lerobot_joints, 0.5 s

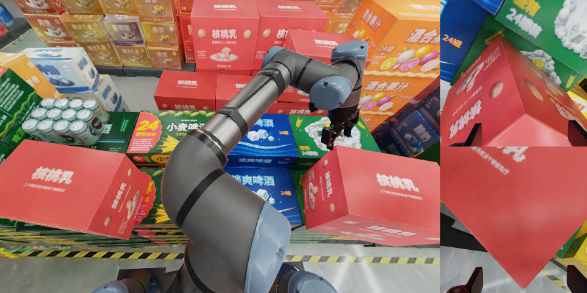R joints -161 -102 -86 -97 111 -104, 129 -742 1170, 26 35 -90, 52 -83 -18, 87. L joints -131 -134 -41 -94 64 -72, 429 -459 1177, -28 -34 -90, 52 -84 16, 87. Camera 90 -10 1671, 56 -4 -83, -4 -100 2
{"right_j1.pos": -161.1, "right_j2.pos": -101.9, "right_j3.pos": -85.9, "right_j4.pos": -97.5, "right_j5.pos": 111.0, "right_j6.pos": -104.3, "right_grip.pos": 99, "left_j1.pos": -131.1, "left_j2.pos": -134.1, "left_j3.pos": -41.2, "left_j4.pos": -93.8, "left_j5.pos": 63.8, "left_j6.pos": -71.8, "left_grip.pos": 100}

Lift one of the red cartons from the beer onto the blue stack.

{"right_j1.pos": -161.5, "right_j2.pos": -102.5, "right_j3.pos": -86.4, "right_j4.pos": -97.0, "right_j5.pos": 110.9, "right_j6.pos": -104.9, "right_grip.pos": 99, "left_j1.pos": -131.4, "left_j2.pos": -134.6, "left_j3.pos": -41.8, "left_j4.pos": -92.5, "left_j5.pos": 63.4, "left_j6.pos": -72.2, "left_grip.pos": 100}
